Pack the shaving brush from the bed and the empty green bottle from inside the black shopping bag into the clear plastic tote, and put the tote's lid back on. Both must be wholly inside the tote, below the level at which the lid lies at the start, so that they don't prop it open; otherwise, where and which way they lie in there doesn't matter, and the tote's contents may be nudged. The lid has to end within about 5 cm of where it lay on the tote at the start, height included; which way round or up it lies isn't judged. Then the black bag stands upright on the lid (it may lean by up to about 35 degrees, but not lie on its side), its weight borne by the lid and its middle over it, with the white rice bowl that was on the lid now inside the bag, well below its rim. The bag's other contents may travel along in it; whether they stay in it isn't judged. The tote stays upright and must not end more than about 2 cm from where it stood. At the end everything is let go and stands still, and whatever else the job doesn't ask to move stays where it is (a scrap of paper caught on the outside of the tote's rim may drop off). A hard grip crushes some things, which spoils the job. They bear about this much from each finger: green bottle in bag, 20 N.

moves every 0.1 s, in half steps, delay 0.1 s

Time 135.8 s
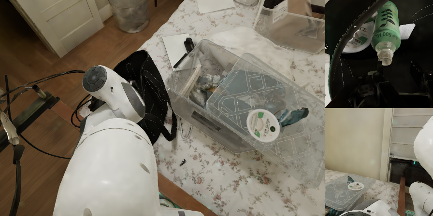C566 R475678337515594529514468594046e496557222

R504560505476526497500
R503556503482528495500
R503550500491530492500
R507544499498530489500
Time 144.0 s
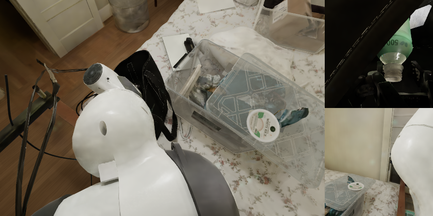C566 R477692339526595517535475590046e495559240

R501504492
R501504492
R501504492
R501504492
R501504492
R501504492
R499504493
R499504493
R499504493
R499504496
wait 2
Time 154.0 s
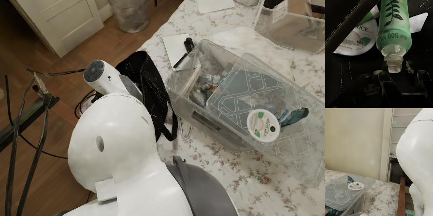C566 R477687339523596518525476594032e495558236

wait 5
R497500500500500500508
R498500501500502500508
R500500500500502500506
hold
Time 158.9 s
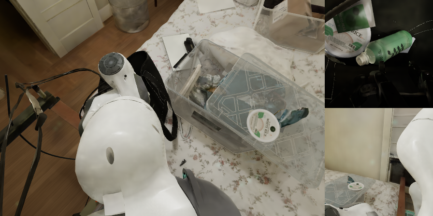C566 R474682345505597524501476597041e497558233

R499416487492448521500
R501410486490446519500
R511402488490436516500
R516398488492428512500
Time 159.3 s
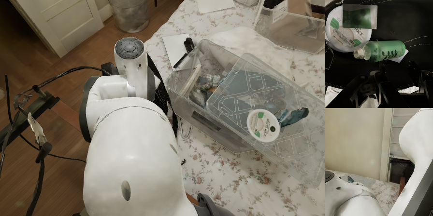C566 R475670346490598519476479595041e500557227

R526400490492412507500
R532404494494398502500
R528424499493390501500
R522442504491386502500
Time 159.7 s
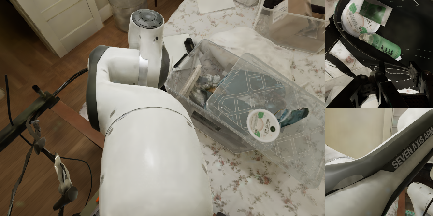C566 R482657345484598510439482577041e503557225

R508478509489382502500
R499508514489382502500
R489538515489384502500
R485554513490388501500
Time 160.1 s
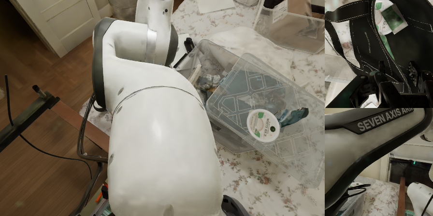C566 R484653345483599496407485533041e503557230

R485558508493408501500
R489556502494428500500
R494534500496454501500
R497512500498474501500
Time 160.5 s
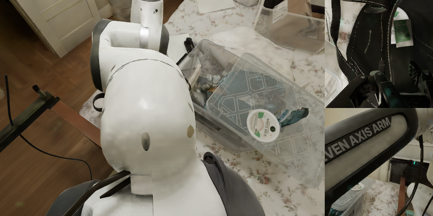C566 R482662346488598486401486491041e500559240

R500496503500486503500
R500490503501490502500
R501490502501492502500
R500490500501492502500
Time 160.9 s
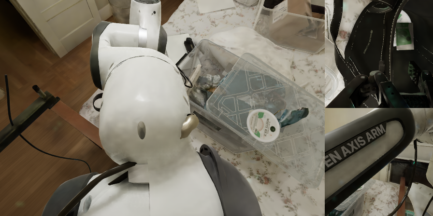C566 R482664346488598485402486486041e500559242

R502492499
R500494497
R500496497
R499498496
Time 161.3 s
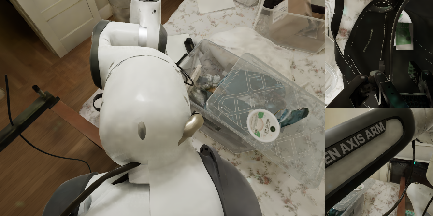C566 R482663346488598485403486482041e500559242

R499498496
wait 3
R500518497498500501500
R500538497
R499558496497498503500
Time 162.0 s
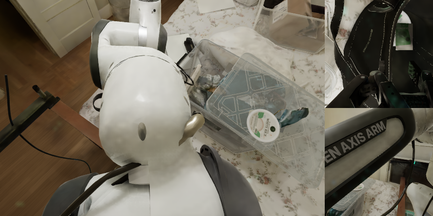C566 R482663346488598485403486482041e500559242

R497576497497496503500
R495578504
R494576508501498504500
R492556509
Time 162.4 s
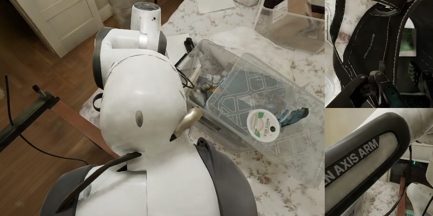C566 R483669344489598481403486480041e499560245

R489536509502502506500
R489522509502502506500
R488516511504504507500
R488514511504504507500
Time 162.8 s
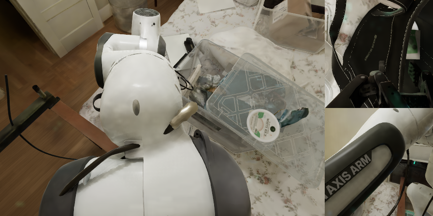C566 R483674344490598480403486479041e498560247

R488514511504504507500
R492514509504502505500
R497512505
R500508503
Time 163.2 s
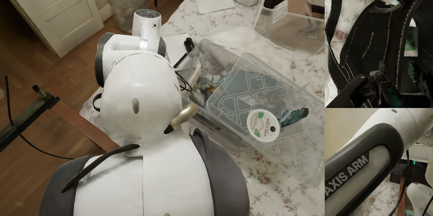C566 R482675345488598482403484479041e498560248

hold
hold
hold
R499498498500500500460
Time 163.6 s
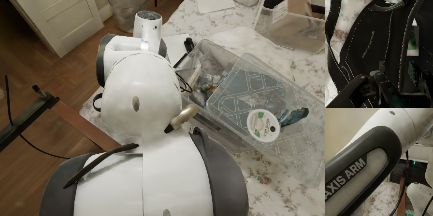C566 R482676345487598482403484480041e498561248

R499498498500500500460
R499498498500500500463
R499498498500500500472
R499498498500500500482
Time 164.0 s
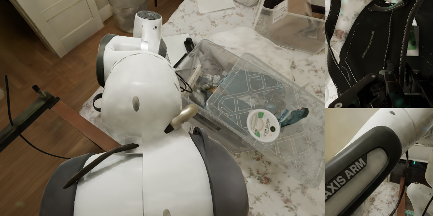C566 R482676345487598482403484480013e498561248

R499498498500500500491
R499498498500500500495
R497498497500500500495
R497498497500500500495
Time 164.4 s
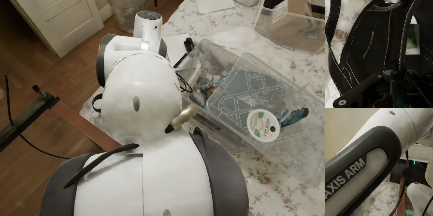C566 R482676345487598482403484480005e498561248

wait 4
R497480497498496501495
R497460497498494501495
R498440491498474507495
R501422486496456511496
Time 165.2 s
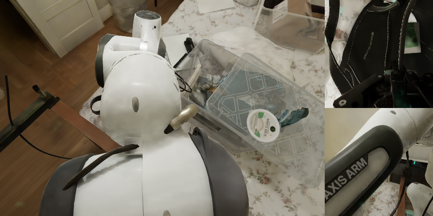C566 R481676345487598482404483478004e498560248

R512418474496436514496
R519418464496422517496
R545426445498416507496
R566432426503416497496
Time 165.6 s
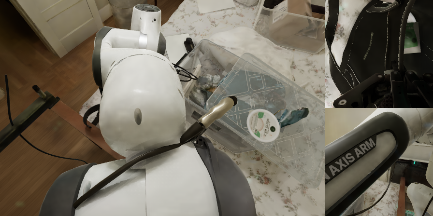C566 R480669341486596477417477450004e499559244

R588440409505420490496
R598446393505424490496
R607458382502424496496
R609470378497426503496
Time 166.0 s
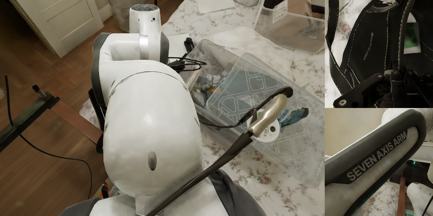C566 R488665332497597476440479423004e502558236

R615480383494428508496
R619488387494432511496
R628484404495446507496
R633476418500460503496
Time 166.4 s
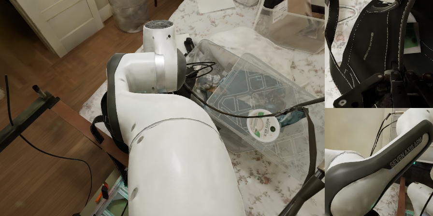C566 R505665315503597475475476406004e507557219

R636468439506480495496
R637464457514498488496
R612490471514506488496
R587518484514508488496
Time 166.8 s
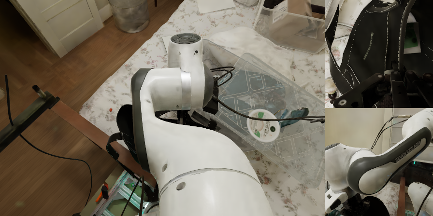C566 R523664306507597477484478404004e510559209

R554542495511504491496e495502491
R535552501508502493496e495496512
R525548504503500495496
R525542510502500493496
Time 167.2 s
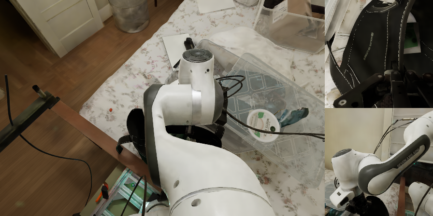C566 R529672303508598481481483403004e510560205

R526522512501500492496
R526506512499500493496
R528494510499500493496
R528494510499500493496
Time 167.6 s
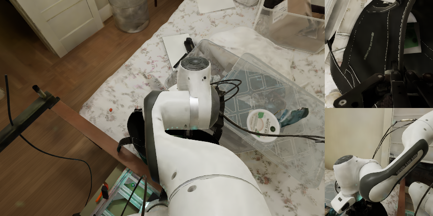C566 R528676303508598482481484403004e510559208

R528494510499500493496
R528494510499500493496
R526494509
R519490510
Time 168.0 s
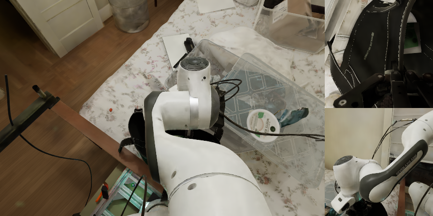C566 R529677303509598482482484403004e510559208

R512488511
R505488509
R500492506
R497494500
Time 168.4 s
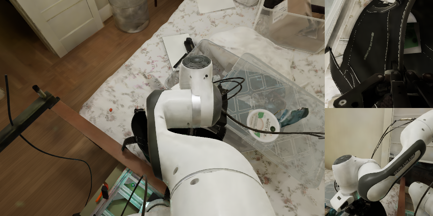C566 R532676305511598482481485403004e510559209

R497498497
R496498495
R496498495
R496498495
R496498495
R496498495
hold
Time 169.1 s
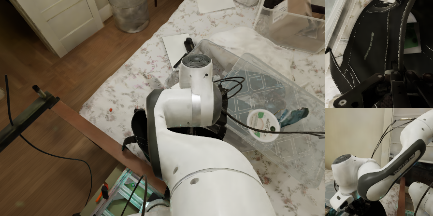C566 R532676305511598482481484403004e510559209

hold
hold
hold
hold
R500500500501500502537
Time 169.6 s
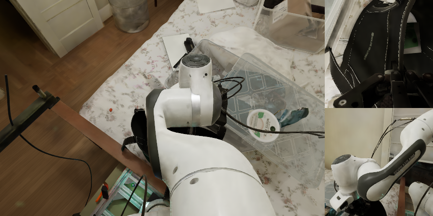C566 R532676305511598482481484403004e510559209

R499500498501500502537
R499500498501500502535
R497508497501500502525
R495514494498500501516
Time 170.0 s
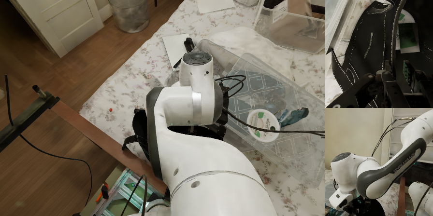C566 R533674305511598482480485403025e510559209

R495516494498500501507
R495516494
R496514495
R499510498
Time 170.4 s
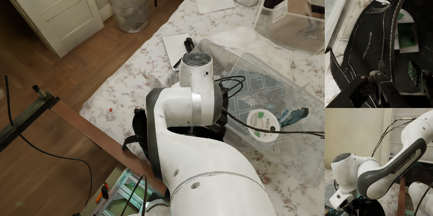C566 R532675304511598482480484403041e510559208

R500508503
R500504506
R501504507
R499502508
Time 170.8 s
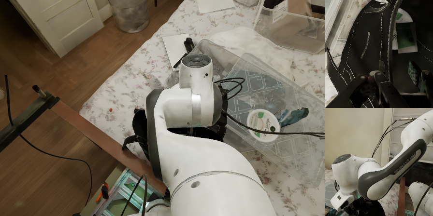C566 R532675304511598481480483403041e510559209

R496476511
R493450514
R486420518504514499500
R479396518505528496500
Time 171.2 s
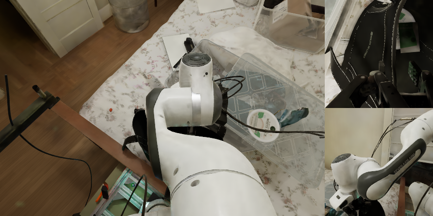C566 R532674306511598482480485403041e510559209

R467408511511566491500
R457432506517598485500
R455456497520620483500
R455472491518632481500
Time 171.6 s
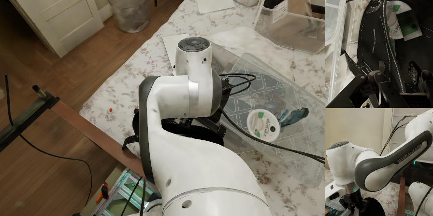C566 R528664310511598486449494414041e509559205

R455480489521636482500
R455486489521638482500
R457490490525640483500
R458492494528640483500
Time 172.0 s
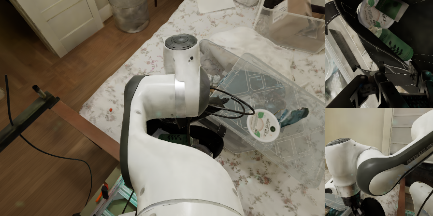C566 R523661310512599488410506458041e504560203

R459496496529640485500
R459498493529640485500
R459500493529642488500
R461502495529642488500
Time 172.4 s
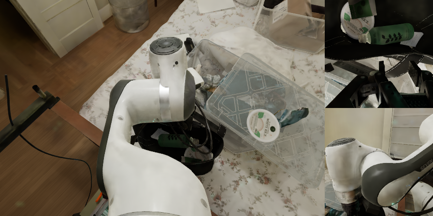C566 R515661311514599493408515537041e497560201

R461504495530642489500
R463506495530640492500e420522472
R463510495532640494500e417524472
R468514494532640494500
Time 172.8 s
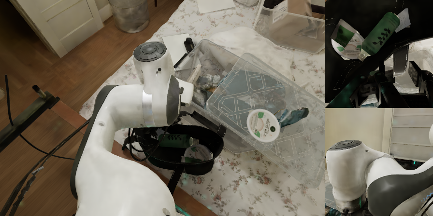C566 R508662312515599498457508590041e489562198

R469514492532636494500
R471516494530632495500
R475514493526614496500
R482512492522598494500
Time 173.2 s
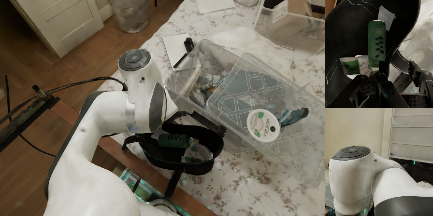C566 R502664313516599503523494597041e480564197

R493506492514564495500
R501502492509538498500
R505500493504518499500
R505502493502510499500
